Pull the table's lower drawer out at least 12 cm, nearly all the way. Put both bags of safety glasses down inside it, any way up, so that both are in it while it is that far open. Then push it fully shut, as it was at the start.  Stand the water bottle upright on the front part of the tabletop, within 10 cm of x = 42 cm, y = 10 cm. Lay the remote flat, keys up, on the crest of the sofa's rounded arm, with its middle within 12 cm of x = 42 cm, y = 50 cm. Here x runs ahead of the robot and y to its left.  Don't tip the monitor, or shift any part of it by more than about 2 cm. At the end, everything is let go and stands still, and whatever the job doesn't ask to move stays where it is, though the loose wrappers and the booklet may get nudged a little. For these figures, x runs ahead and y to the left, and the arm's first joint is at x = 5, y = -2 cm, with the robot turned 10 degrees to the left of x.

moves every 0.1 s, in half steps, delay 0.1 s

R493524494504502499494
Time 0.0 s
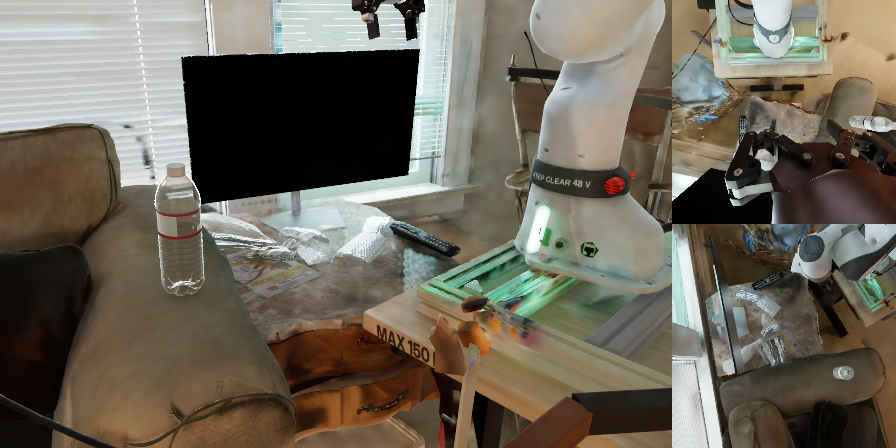C521 R527514493514596477424496436089e603422429

R486548489507504497494
R475592476513508495484
R467626466520510492489
R462652459523512489479
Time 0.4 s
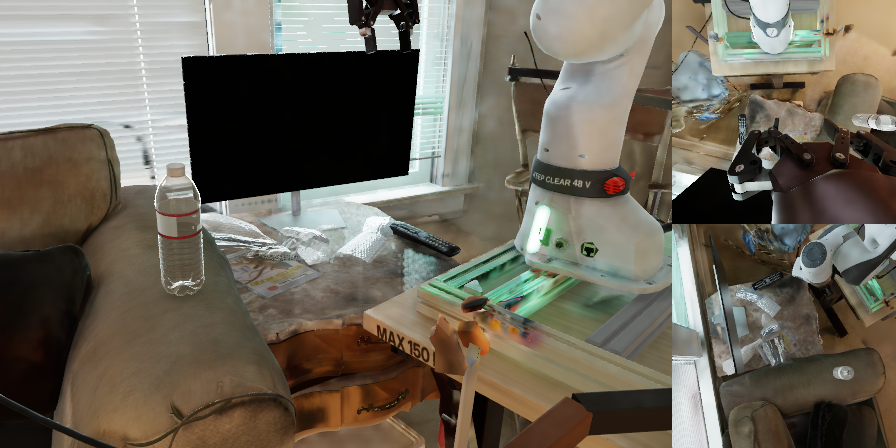C521 R523523492514597482422500437070e600422430

R463662455525514487488
R465666457527514488477
R466666461527514488488
R465664465527514488476
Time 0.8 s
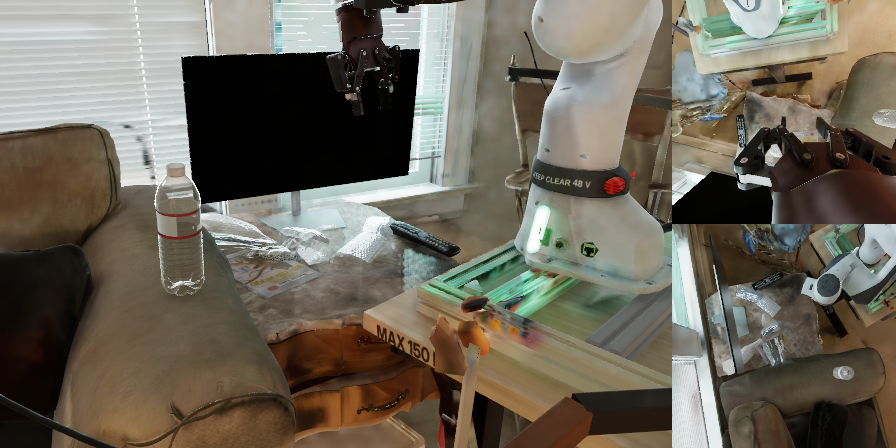C521 R516547485518598494419512443049e591421435

R463664465527514488486
R459666464525514487476
R456668461523514489484
R454672461523514491476
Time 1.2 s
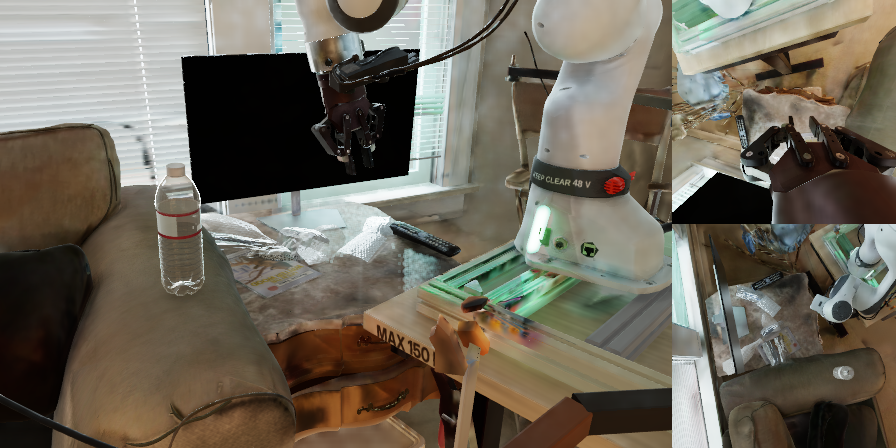C521 R512571479524597508417525451028e574423447

R450672460521516490483
R452676460520516494485
R456682461521516497493
R468686468523514499491
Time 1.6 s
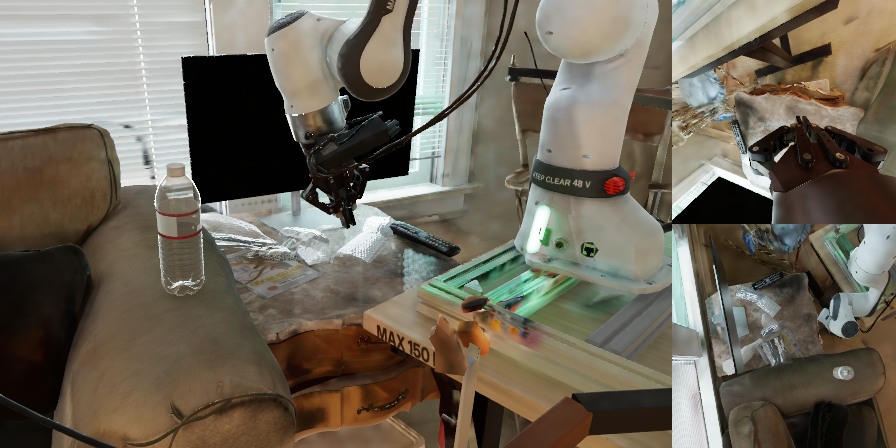C521 R507591474528595517415532458006e554431461

R478688472524512501500
R489688477523510505500
R496686481525508508500
R498680489528506511500
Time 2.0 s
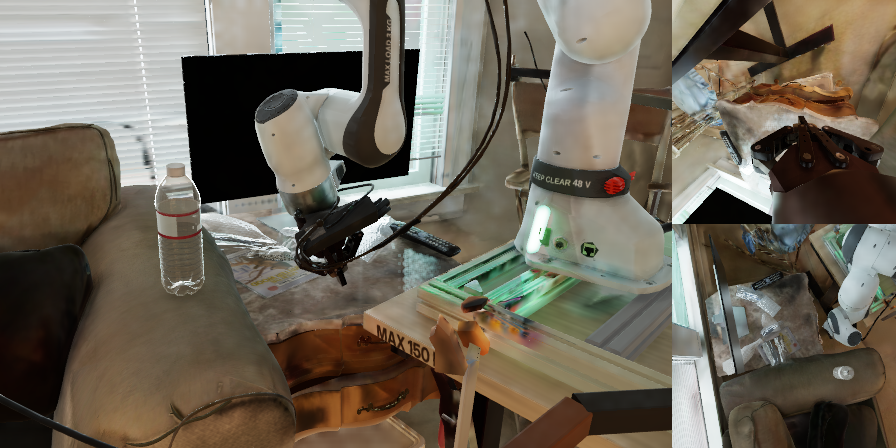C521 R505620468527592527412536468000e529452463

R499676496530504511500
R492668506534502514500
R488662516536500514500
R486652527537500517500
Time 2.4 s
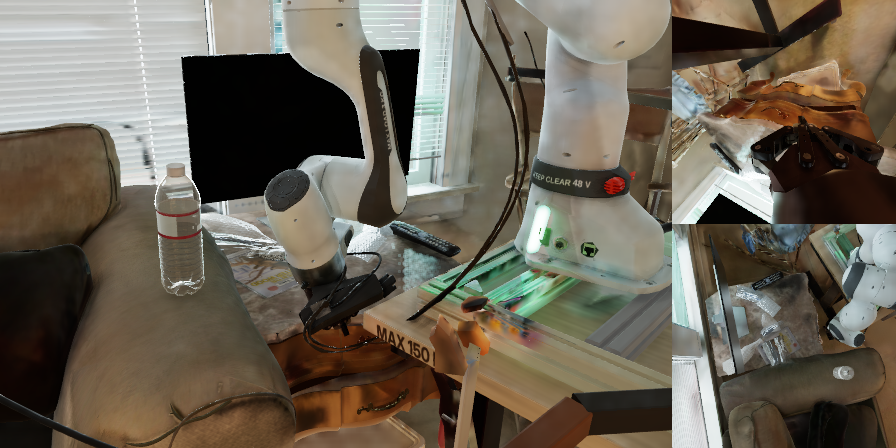C521 R506643467523588541410536476000e514473453

R484644535539500517500
R485618538534500514500
R484596533528498513500
R488560526519498508500e493574457
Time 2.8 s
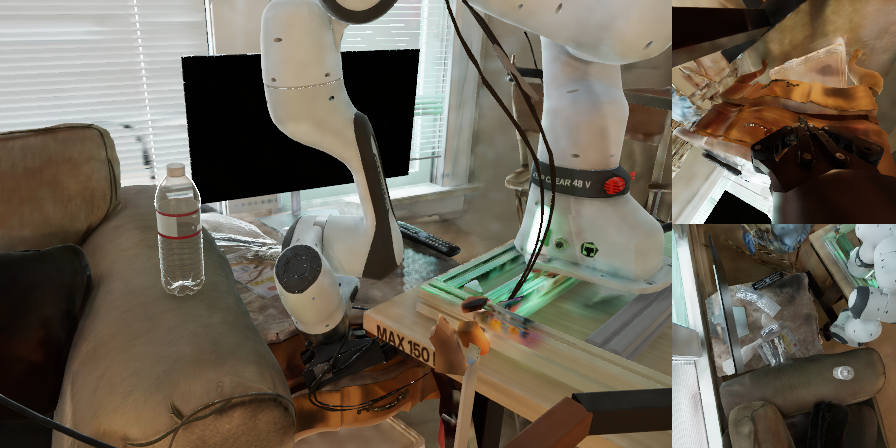C521 R505660470519582554407533482000e509490443

R491532521511498505500e498542473
R494512517507498504500
R497502512
R502498509
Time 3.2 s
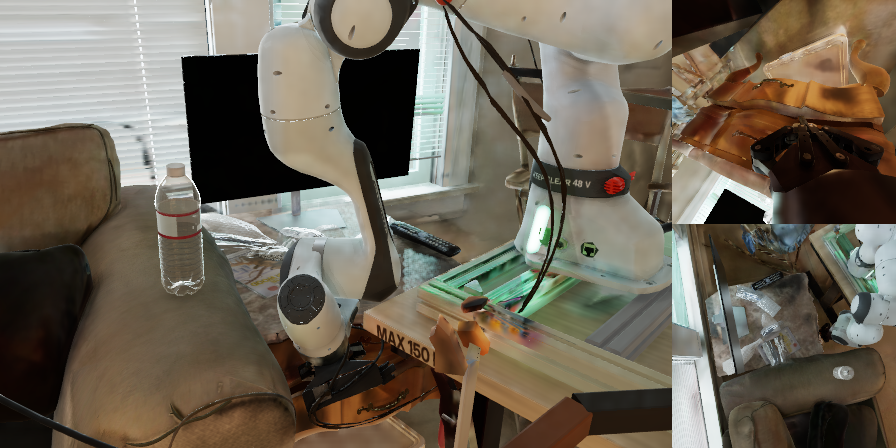C521 R503665471516580558407531482000e508498438

R506500508
R509500506
R507500504
R506500501
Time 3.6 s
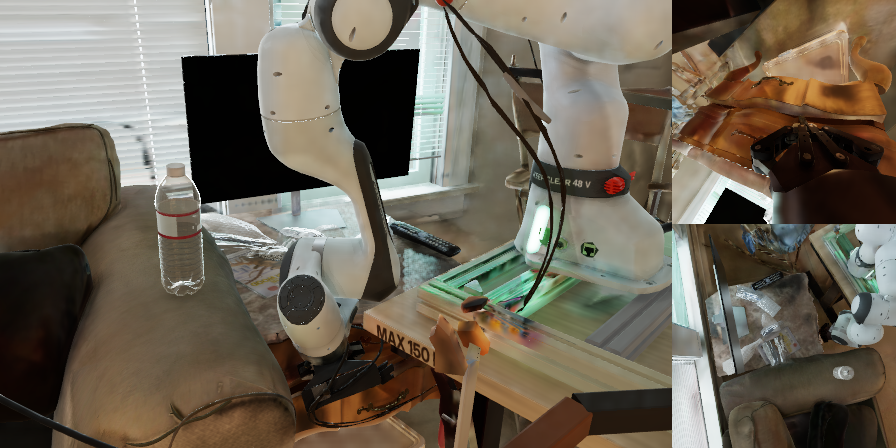C521 R503665473516579559406531483000e508499438

R504500499
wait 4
R500508502
R498522502
R495532503
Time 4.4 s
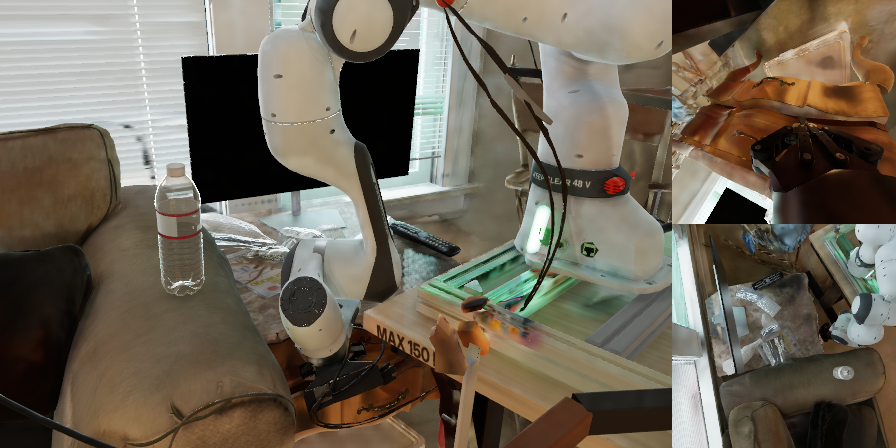C521 R504666473516579559407531483000e508500437

R493538503
R491542502e501544488
R491542502e501544486
R492542500
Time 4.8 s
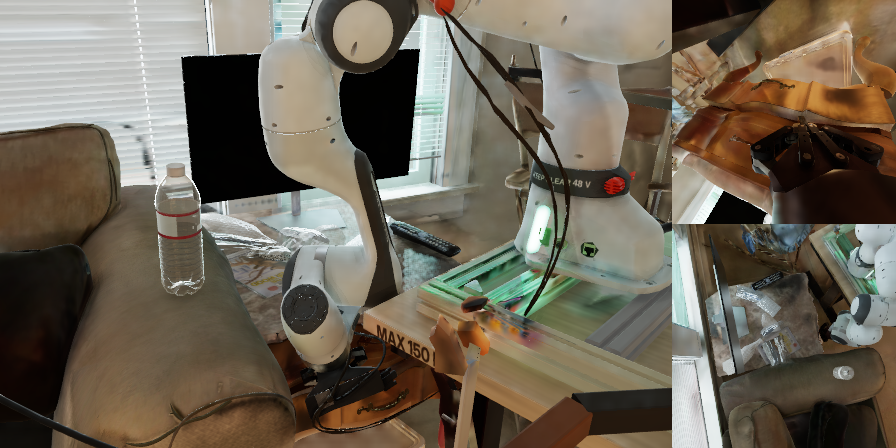C521 R504670473516579560407532483000e508503437

R491540496
R491544496
R491552496
R491560496e505558489
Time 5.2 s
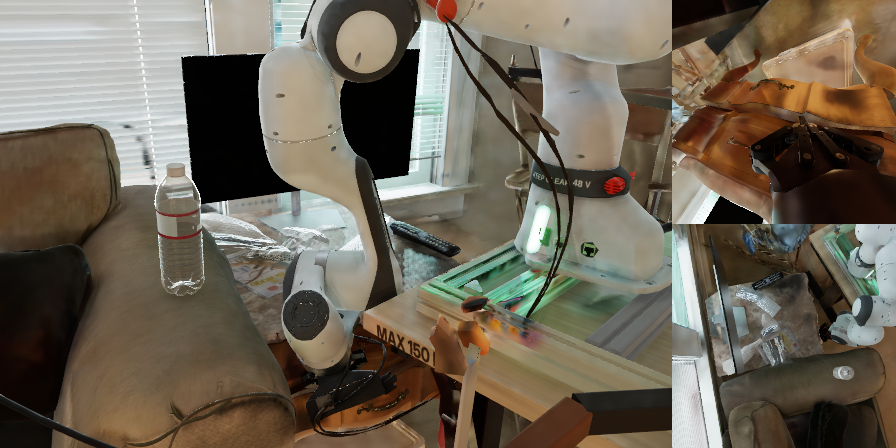C521 R504670474515578561407532483000e508504434

R491566496e507566487
R494570492
R494574488492498498500
R499574479488498497500
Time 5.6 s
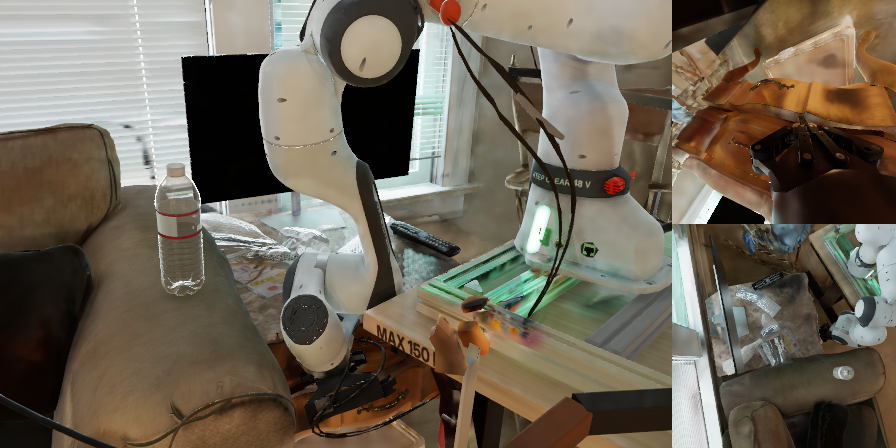C521 R504670474515576563406532484000e509505432

R503572470482500496500e506558501
R507570461479500493500
R511568453473500492500
R515568442467500490500
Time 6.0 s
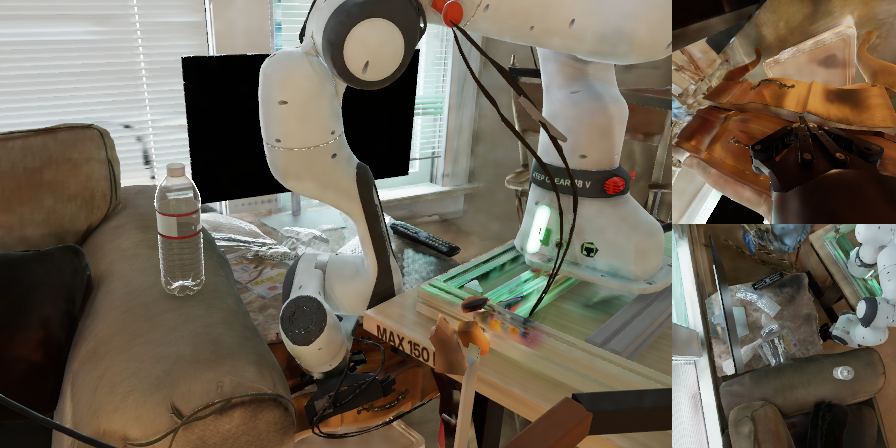C521 R504670474516576562407533484000e509505431

R519566433461500489500
R526564420450500485500
R532560407441502480500
R536558395434502477500
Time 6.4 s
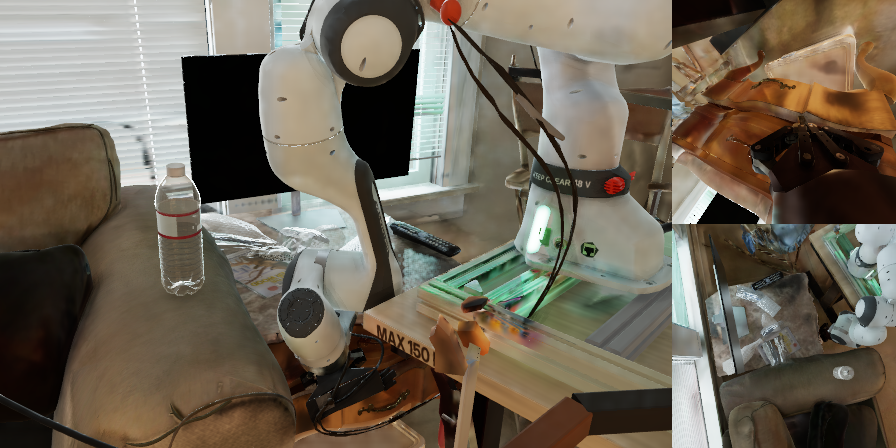C521 R504670472519580556410537478000e508503436

R540554388428504473500
R542552387426502473500
R542548387428502475500
R539546390431500478500
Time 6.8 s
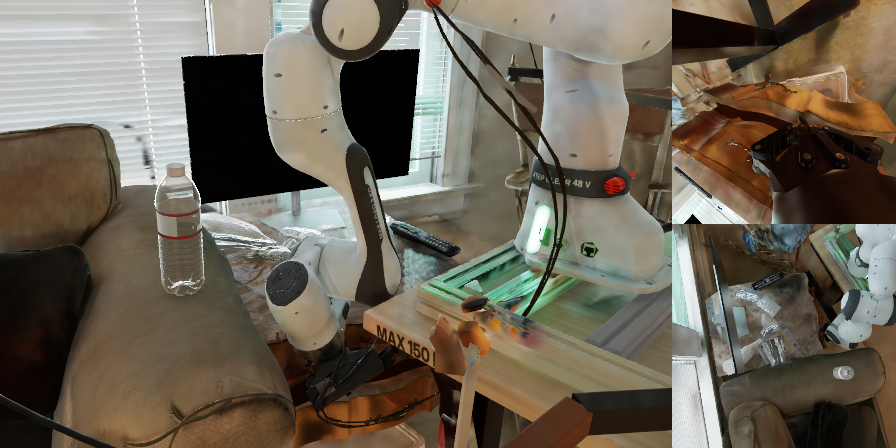C521 R508671463530589535416542467000e509500452

R539544392437498479500
R538542396444494483500e526552594
R535544401448492484500
R534544407454492485500
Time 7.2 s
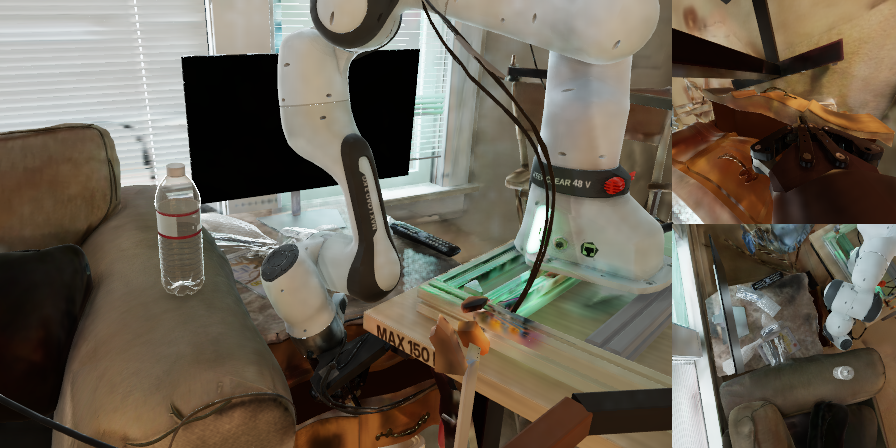C521 R513671454537592514421540453000e511501467

R533546411456492486500
R529546418460492487500
R525546426463494490500
R520548441471496491500
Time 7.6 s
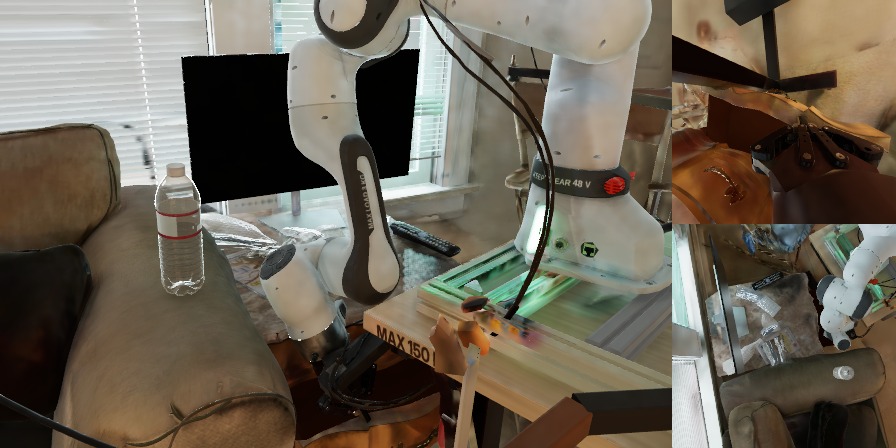C521 R516671445543590503427536442000e514503474

R516548448475500494500
R512548456481500496500
R511548459482502496500e507560506
R511550459484504496500
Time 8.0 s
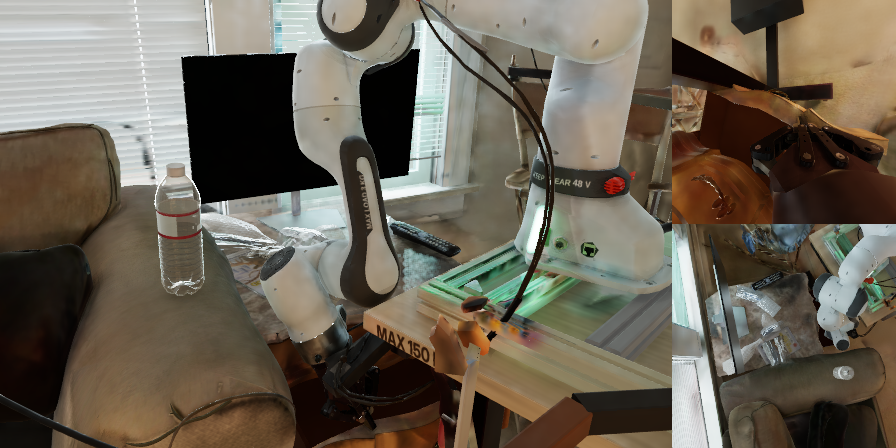C521 R518671442544590498430534438000e515505477

R513550454484504496500
R516552448484504496500
R517552442482504496500
R517552444484504496500
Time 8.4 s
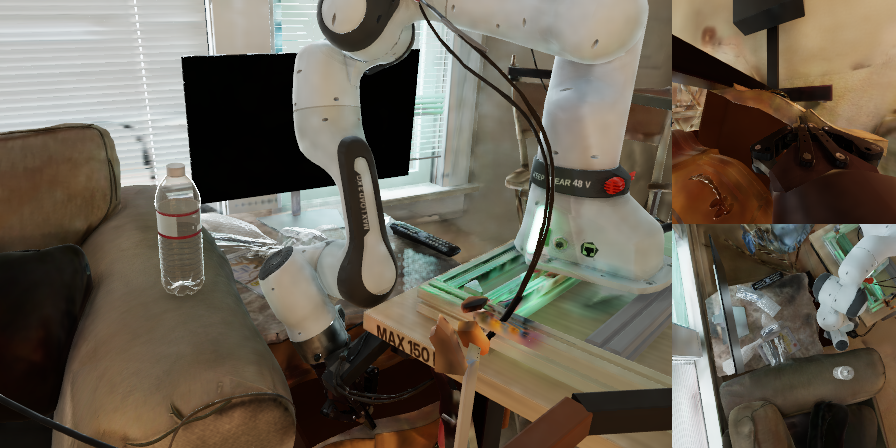C521 R518671442545589498430533436000e515505477

R519552445484504496500
R519552445484506496500
R519552443484506496500
R500500500500500500500
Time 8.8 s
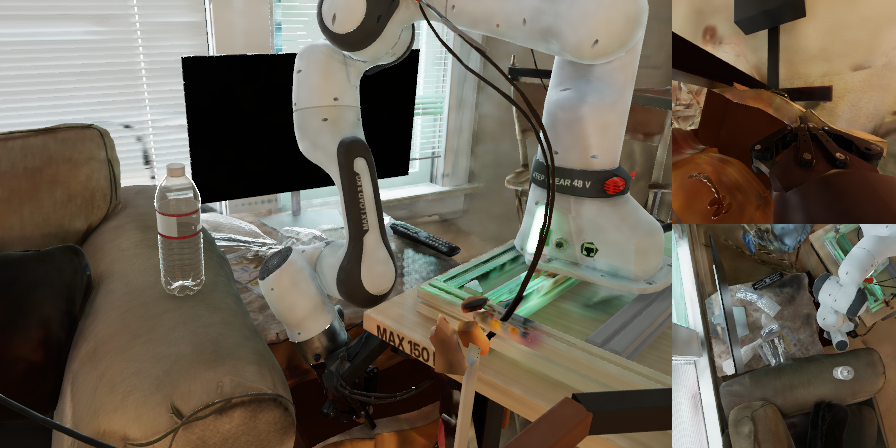C521 R518671442545589498431533436000e515505477

hold
R500498500
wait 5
R493478503494502501500
R485458505487504503500
R465424521486490507500
R444390539487476513500
R431358558491462514500
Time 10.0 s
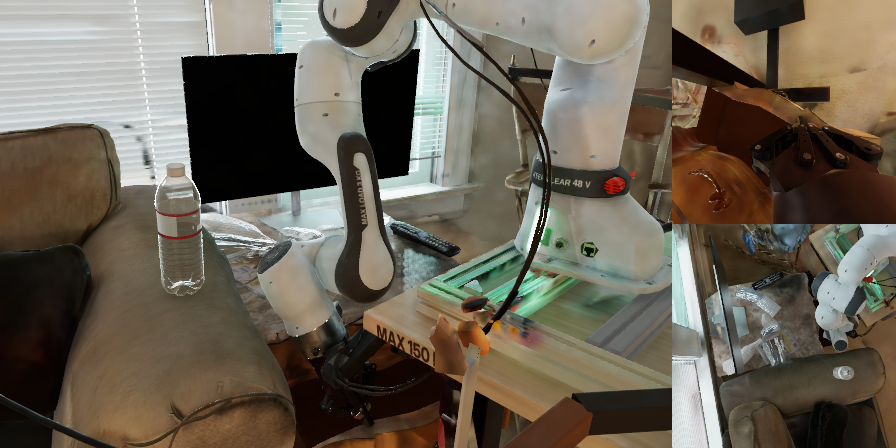C521 R514667443543590495433529432000e517499480

R431338568494452515500
R439324570495450511500
R449318570494450507500
R452318575493450505500
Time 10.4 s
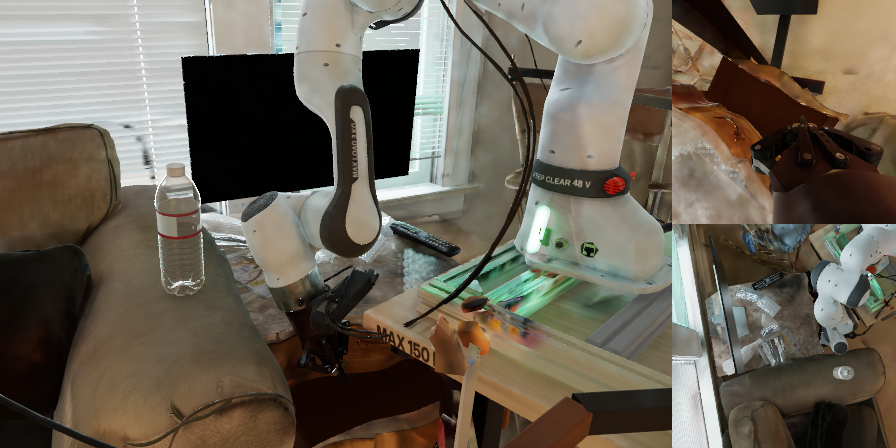C521 R503650451537593500445522419000e520485483

R453322580491450504500
R447336588489448502514e578370510
R441348595488446499509e571390504
R429370605488442497517
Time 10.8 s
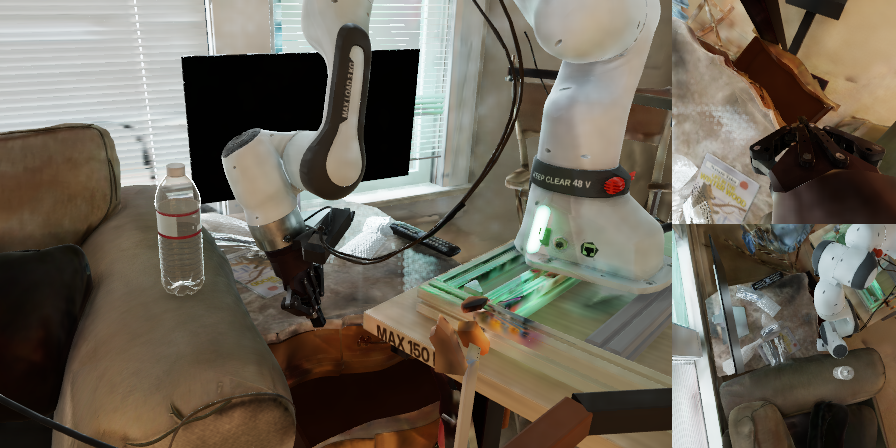C521 R493625464532594506471516406012e530466486

R417388610488438497508
R403412617486436497523
R394430622487436495514
R388442622485436494527
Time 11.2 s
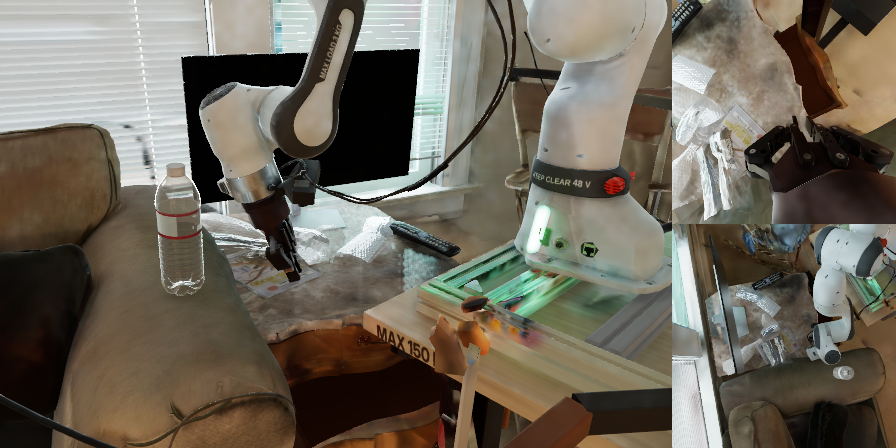C521 R480611481530594514503513401031e535459487

R384452621483434494518
R381460618483434494529
R378468620481436494522e480560526
R379482624483444494522
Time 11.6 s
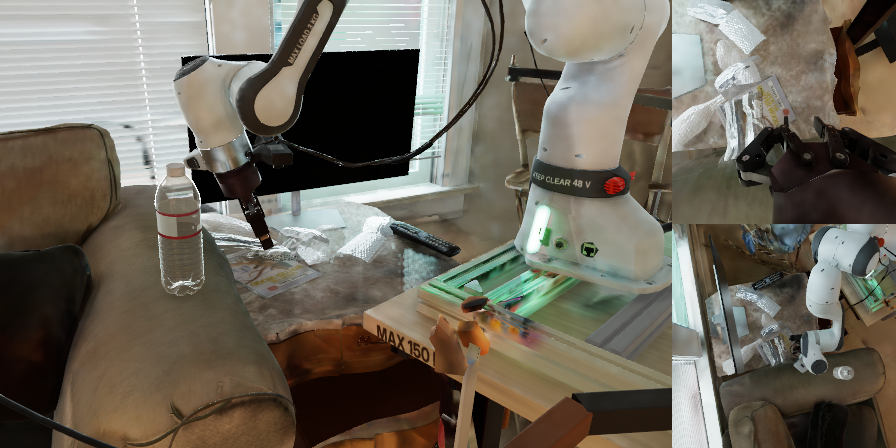C521 R464603500527594519536509407060e535462489

R380494629485450494513
R389512626487464495512
R398526622489476495505
R416534600493486496500
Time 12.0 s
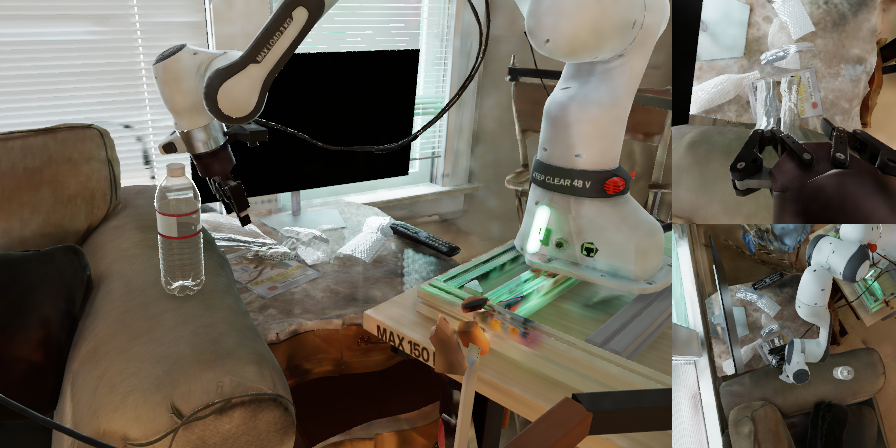C521 R451601516524595521554504416074e532470492

R433534577495494497500
R454526547495496497500
R469516526
R480506516
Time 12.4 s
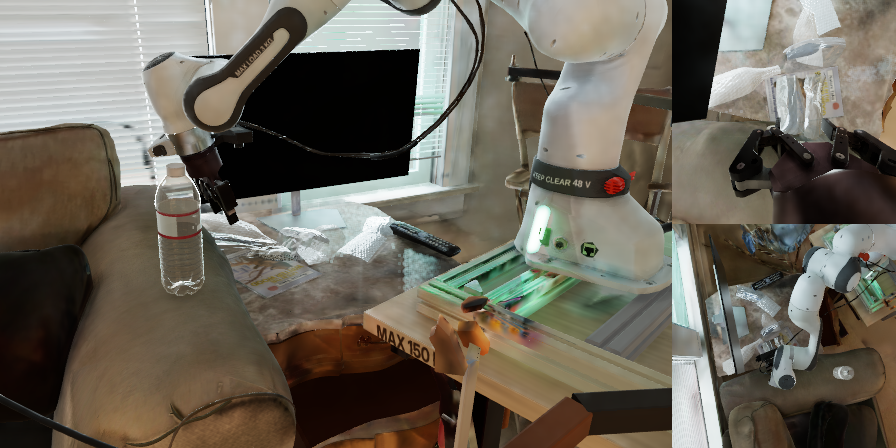C521 R443606527524595520558503418075e528482493

R489500512
R493498511
R496496509
R496498507
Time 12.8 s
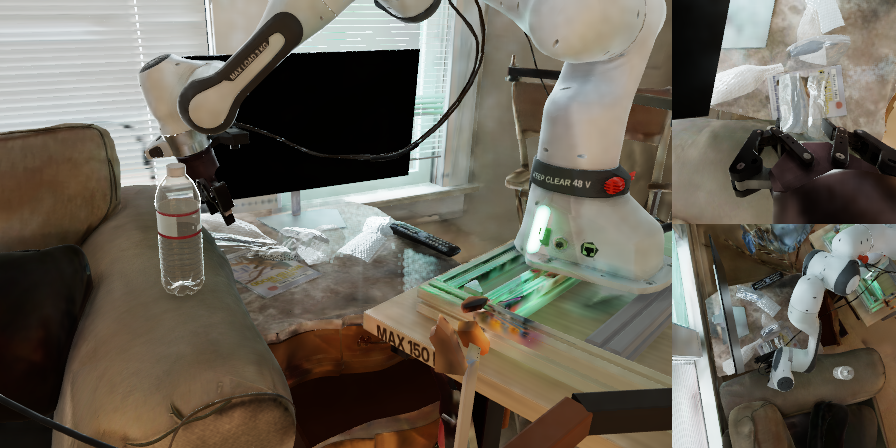C521 R442606528524595520558502419075e527484493

hold
hold
hold
hold
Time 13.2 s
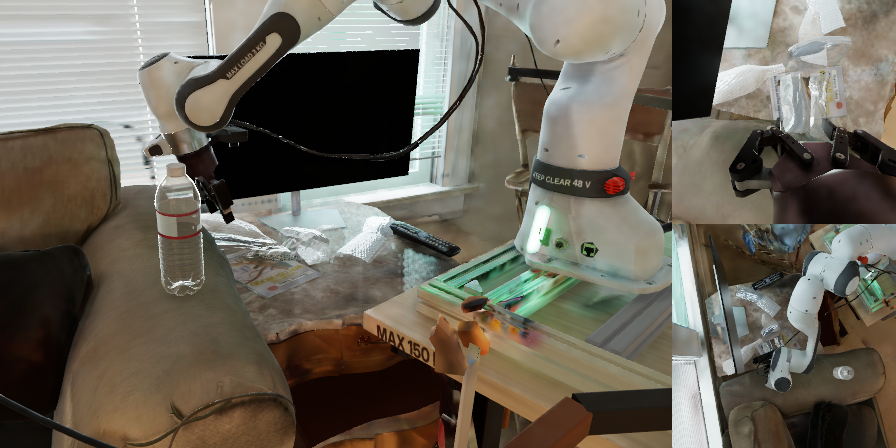C521 R441606528525595519558501419075e526485493

hold
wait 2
R509522504
R514544509
R522574513
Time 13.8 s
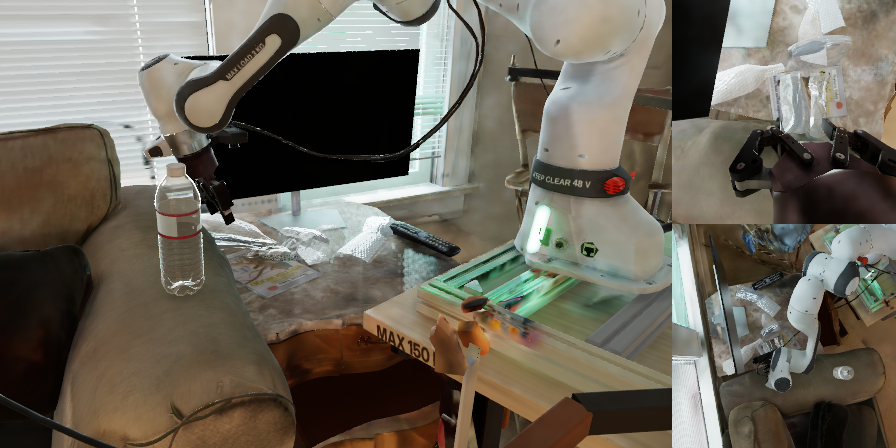C521 R442607528526595519558500419075e526487493

R521596517
R514594518
R506584518503498507500
R496552516503498507500
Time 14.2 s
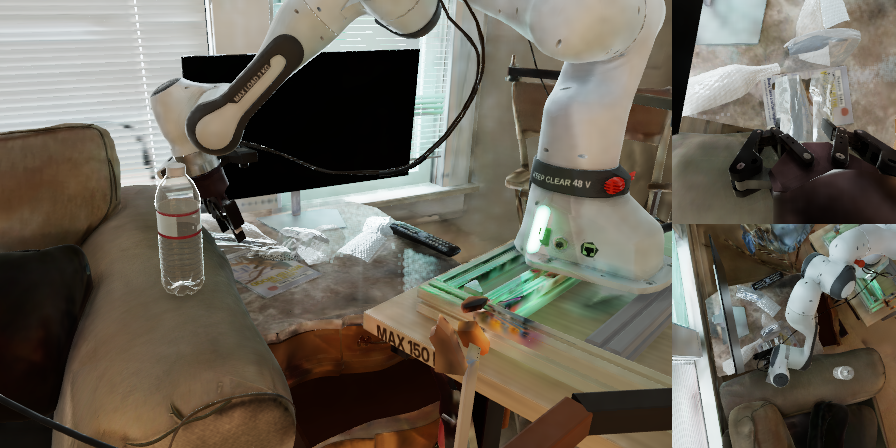C521 R447620530527595517557498418075e526492494

R489526512505498505500
R486508509505498505500
R486500509505496505500
R488500508505496505460
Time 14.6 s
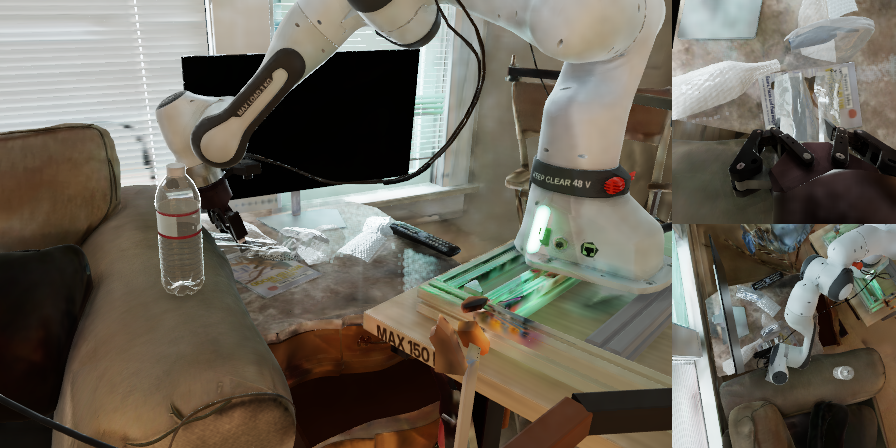C521 R447623530527595517557498418075e526495494

R492502506503496505460
R495504503503498503460
R498504502502500502460
R498504498500500502460
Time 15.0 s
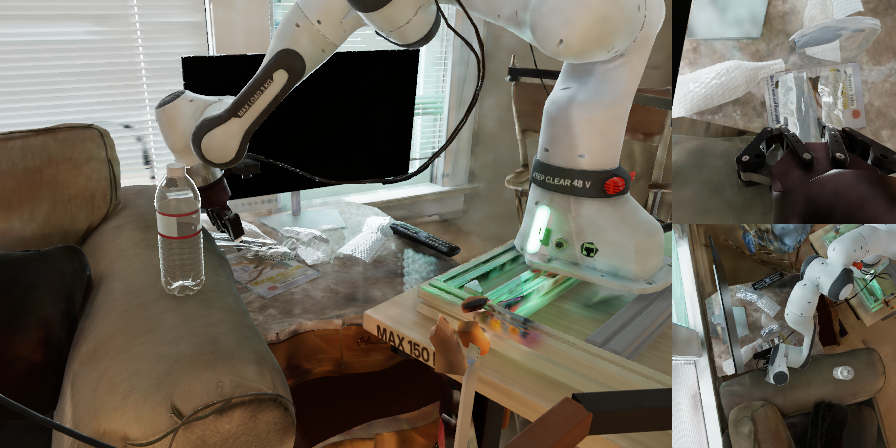C521 R446623532525595519559501419042e526495494

R500502498500502502460
R501502496500502502468
R501502496500502502471
R503502497500502500471
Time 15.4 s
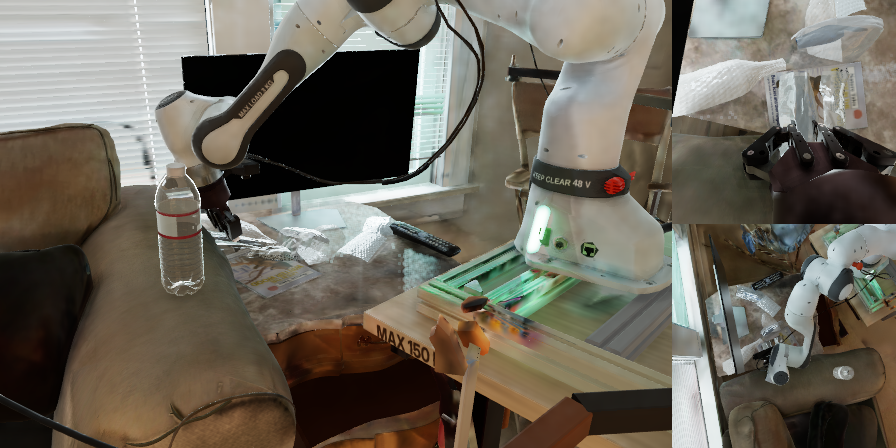C521 R446623532525595519559501419029e526496494

R503502497498502500471
R503502497
R503502497
R503502497
R503502497
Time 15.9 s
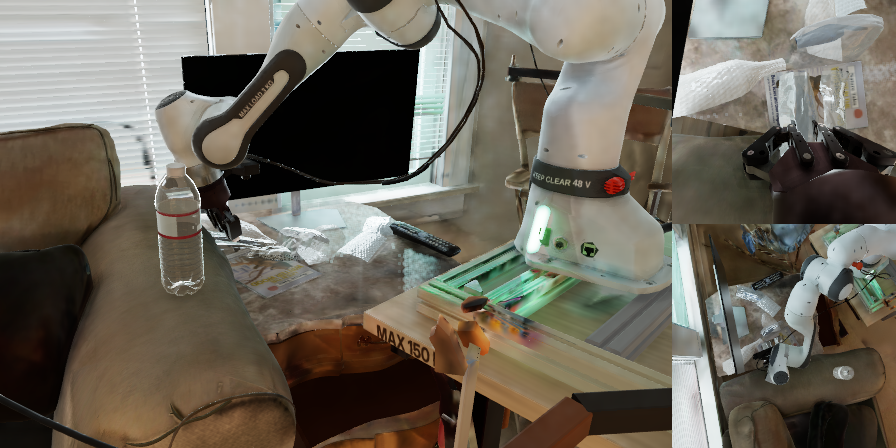C521 R446623532524595519558501419029e526496494

R507478495
R509454496
R515414499
R520376503
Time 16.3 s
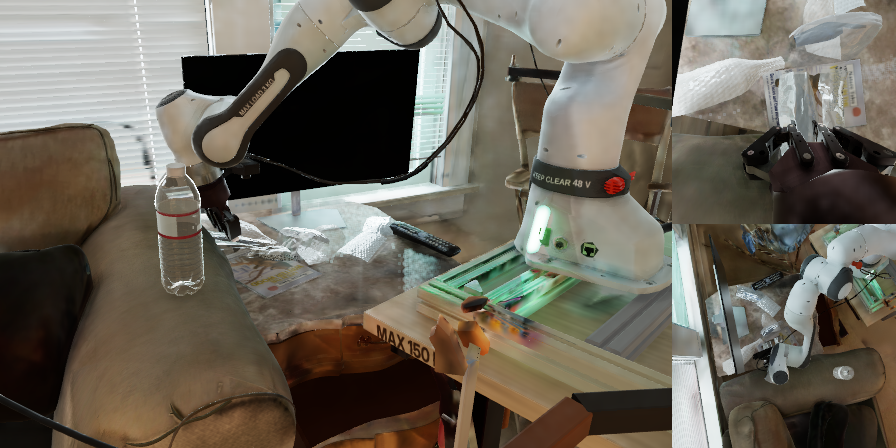C521 R445623531524596518558501418029e527494495

R523362505
R530362503503500495490
R531400499503500495490
R530436495501500494490
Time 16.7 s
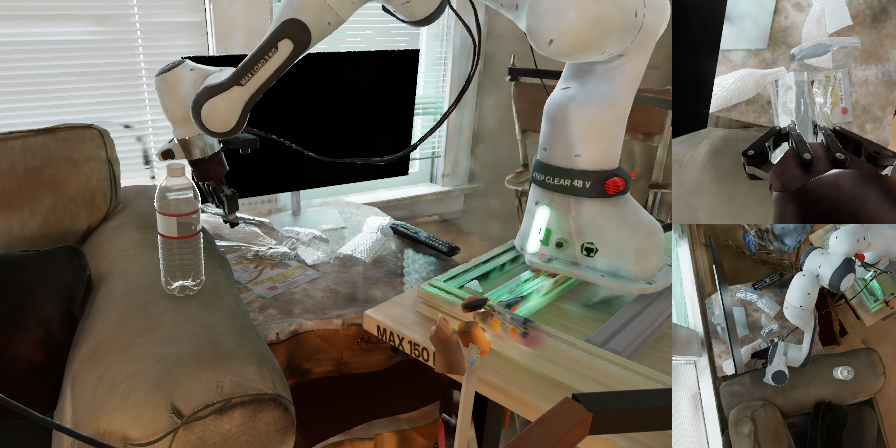C521 R445606532522596519558502419029e530484496

R528464492501500494490
R524478493e501468486
R519480496
R514476501
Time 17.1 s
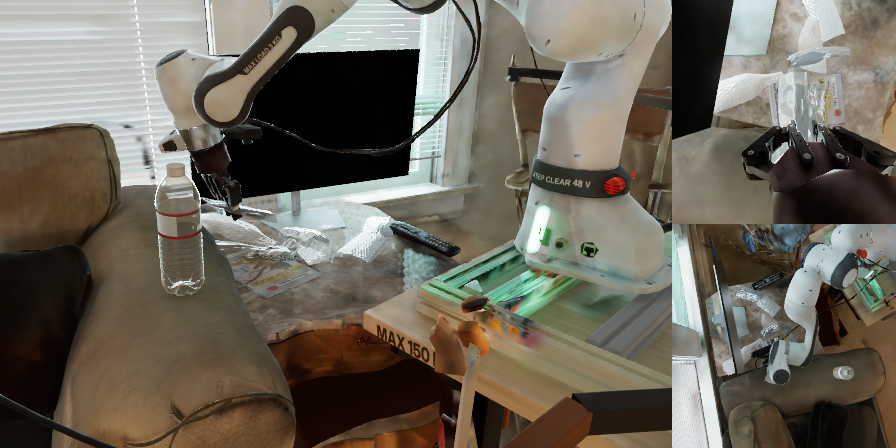C521 R447605531523596518558501419029e531480496

R507474506
R503478505
R500486500
hold
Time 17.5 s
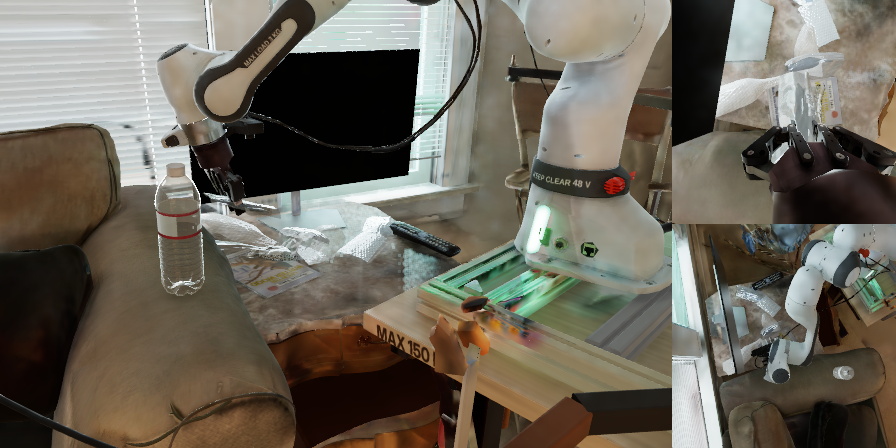C521 R449601532524595519557502418029e531477495

R498504498
R498508500
R498508502
R495506503
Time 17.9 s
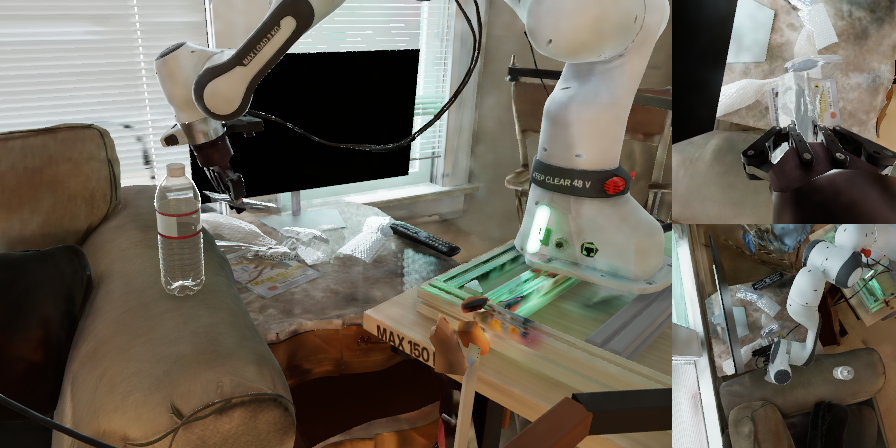C521 R449601531525595520558502419029e531476494

R494506501
R494506501
R494506501
R496506501
R496506501
R496506501
R496504501
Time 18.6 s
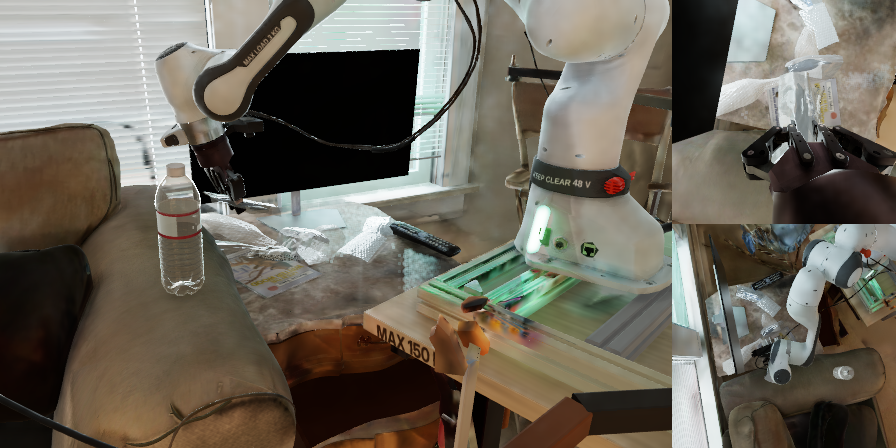C521 R449601531525595520559502419029e531476494

R496502501
R496502501
hold
hold
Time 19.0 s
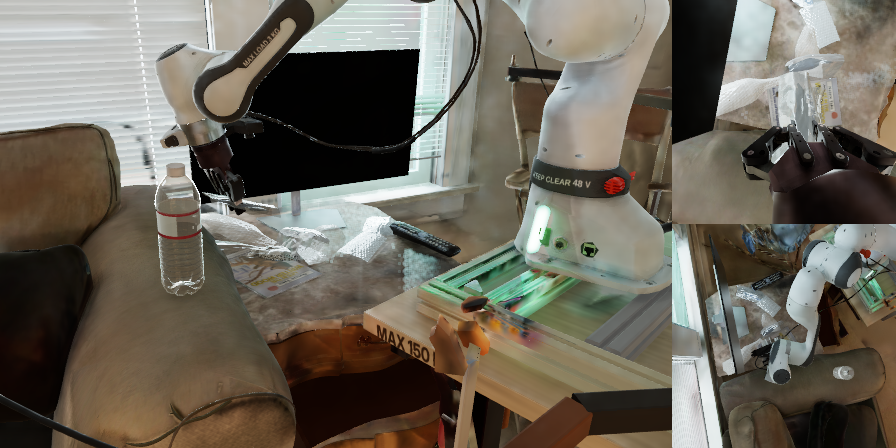C521 R449602532525595519558502419029e531477494

hold
hold
hold
hold
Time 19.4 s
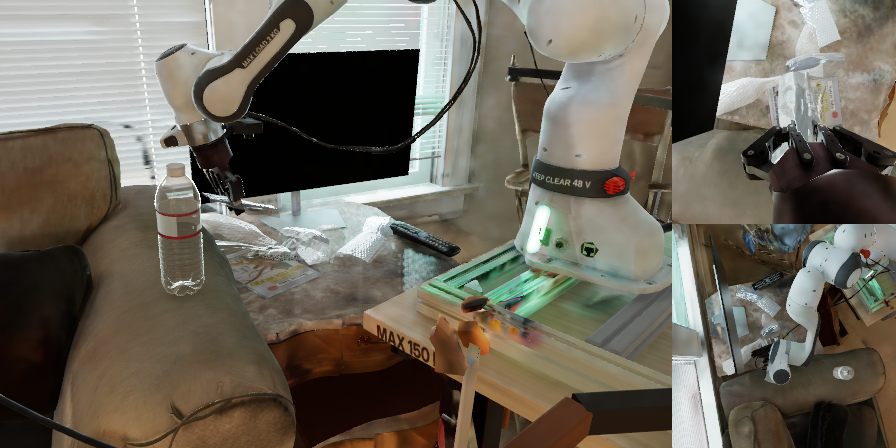C521 R448602531524595519558502419029e531477495

R522498483500502498490
R543498465501504496490
R579496432501508494490
R612490406504512493490
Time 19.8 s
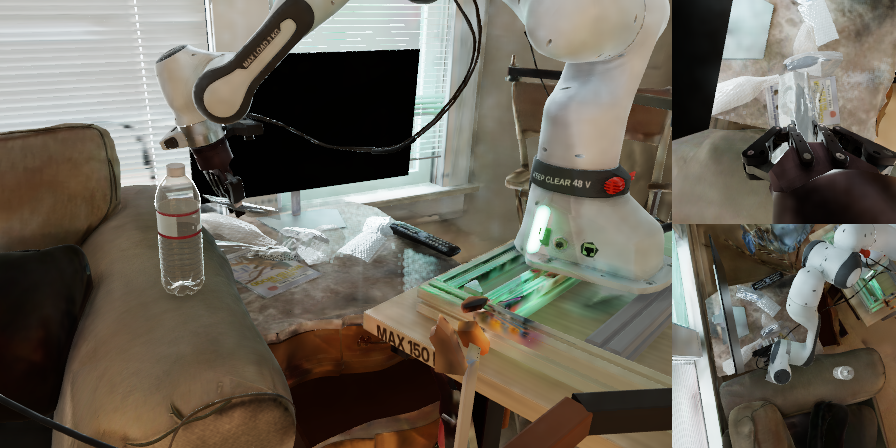C521 R449603529525595518558500419029e531476495

R638480388506514493490
R654472381510514492490
R667468380512514492490
R671466381512514492490
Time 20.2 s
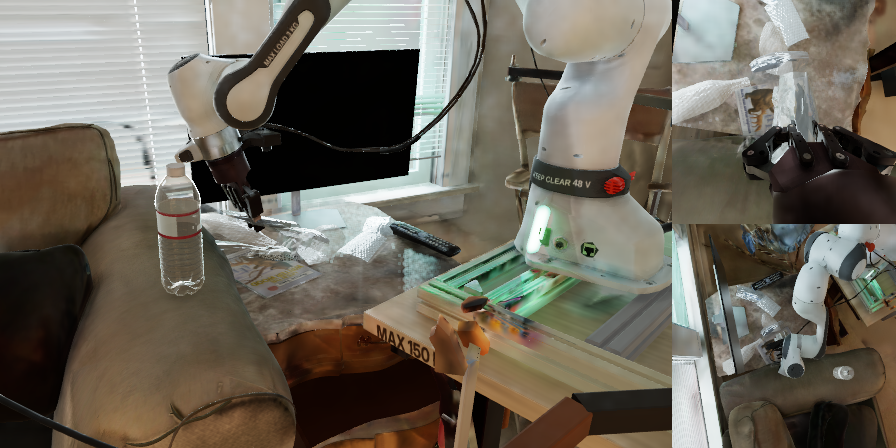C521 R466605510531594514553496415029e536466493

R669472381512514492490
R664478382514514493490e539396435
R655494379514512493490e525416436
R645506377514512493490
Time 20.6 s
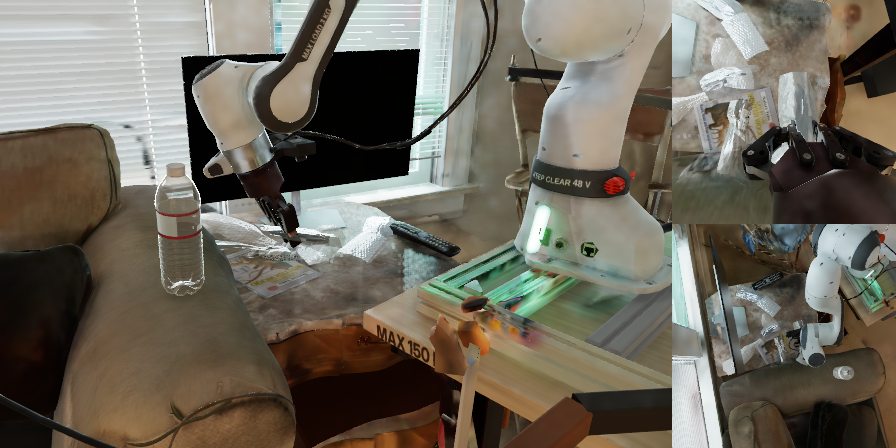C521 R487606490536592513547494412029e539456489

R628522378514510493490
R615536383514508493490
R600556394515504495490
R588574401515504497490
